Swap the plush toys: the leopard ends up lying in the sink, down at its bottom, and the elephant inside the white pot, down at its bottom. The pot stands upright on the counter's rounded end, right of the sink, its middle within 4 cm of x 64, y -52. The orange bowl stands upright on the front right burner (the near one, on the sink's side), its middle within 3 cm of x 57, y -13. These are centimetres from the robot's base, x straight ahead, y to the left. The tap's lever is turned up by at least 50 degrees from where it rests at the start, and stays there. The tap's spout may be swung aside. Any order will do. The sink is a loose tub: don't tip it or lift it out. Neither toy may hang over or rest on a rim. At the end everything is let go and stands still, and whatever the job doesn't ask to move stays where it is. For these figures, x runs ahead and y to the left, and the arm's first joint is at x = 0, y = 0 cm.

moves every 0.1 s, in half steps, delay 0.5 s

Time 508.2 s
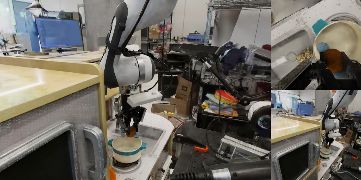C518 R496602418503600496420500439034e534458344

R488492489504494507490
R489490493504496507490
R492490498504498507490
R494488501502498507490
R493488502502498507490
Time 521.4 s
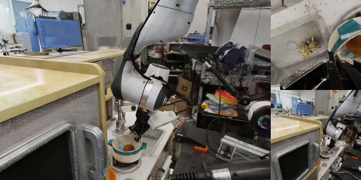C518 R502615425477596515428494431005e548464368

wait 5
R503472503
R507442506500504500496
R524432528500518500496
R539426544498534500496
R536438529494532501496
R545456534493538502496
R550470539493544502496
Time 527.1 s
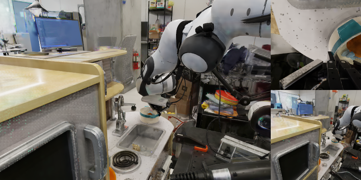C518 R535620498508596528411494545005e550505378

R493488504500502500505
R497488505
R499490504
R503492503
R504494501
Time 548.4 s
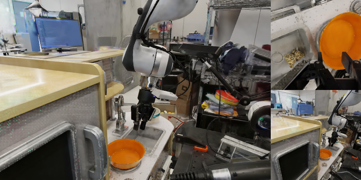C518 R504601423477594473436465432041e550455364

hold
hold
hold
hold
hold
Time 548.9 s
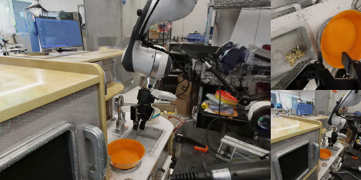C518 R503602424477594474436465432041e549456364

hold
hold
hold
hold
hold
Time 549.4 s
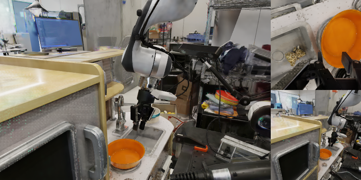C518 R503602424477594474436465432041e549456364

hold
hold
hold
hold
hold
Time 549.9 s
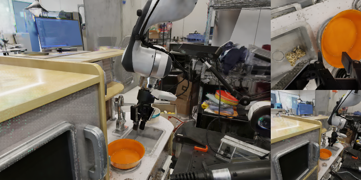C518 R503602424477594474436465432041e549456364

done
